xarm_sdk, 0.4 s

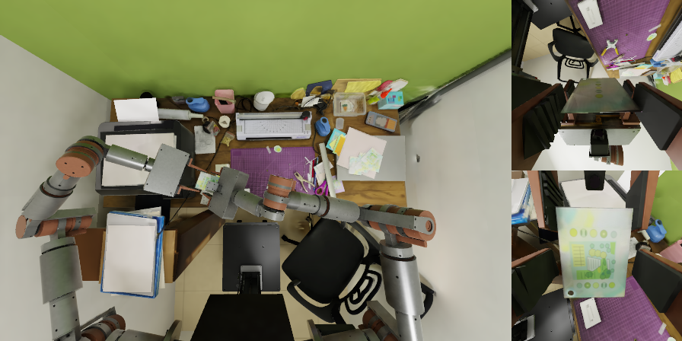R 471 119 298, 26 69 -67, 94 -34 1, 72. L 485 160 312, -27 -77 -58, 94 -33 -1, 61. Camera 462 -37 897, 9 0 -100, 0 -100 0
right.set_servo_cartesian([471.1, 118.7, 297.7, 179.2, -47.6, 70.6])
right.set_gripper_position(850)
left.set_servo_cartesian([485.0, 159.6, 312.3, -179.4, 54.7, 71.1])
left.set_gripper_position(721)

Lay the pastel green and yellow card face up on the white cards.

right.set_servo_cartesian([471.2, 118.6, 297.7, 179.2, -47.6, 70.6])
right.set_gripper_position(842)
left.set_servo_cartesian([485.4, 159.0, 313.2, -180.4, 54.9, 70.2])
left.set_gripper_position(689)
